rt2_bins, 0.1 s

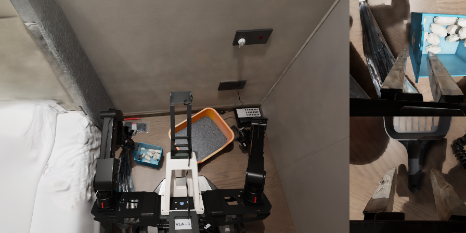R 326 -482 48, 28 17 -95, 50 -86 0, 46. L 277 285 160, 16 -17 -97, -24 -96 12, 30. Camera -161 28 1447, 45 -1 -89, -3 -100 0

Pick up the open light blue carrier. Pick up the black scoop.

0 131 130 139 129 131 126 138 128 126 143 139 132 128 180
